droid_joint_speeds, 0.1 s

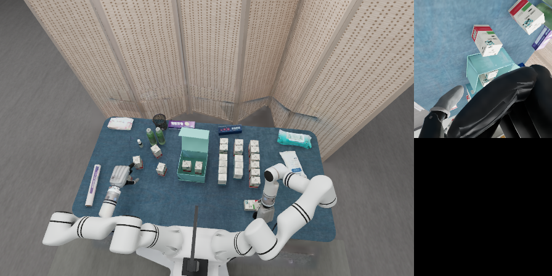R joints 47 -55 34 -104 115 75 13, 202 -302 160, 61 -7 -79, -78 -23 -58, 44, tips -21 94 126, -32 135 135, -30 88 80, -45 93 66, -61 88 57. L joints 0 -67 -5 -96 92 82 2, 314 353 212, 40 -59 -70, 90 11 42, 52, tips -4 84 133, 11 132 144, 18 90 83, 33 90 74, 51 91 69. Camera -86 -44 1317, 50 4 -86, 7 -100 0

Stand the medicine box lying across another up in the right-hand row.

[-0.76, 0.19, 0.36, 0.54, 0.74, 0.01, -0.67, 0.74, 0.000, 0.000, 0.000, 0.000, 0.000, 0.000, 0.000, 0.000, 0.000, 0.000, 0.000, 0.000, 0.000, 0.000, 0.000, 0.00, 0.00, 0.00, 0.00, 0.00, 0.00, 0.00, 0.46, 0.000, 0.000, 0.000, 0.000, 0.000, 0.000, 0.000, 0.000, 0.000, 0.000, 0.000, 0.000, 0.000, 0.000, 0.000]
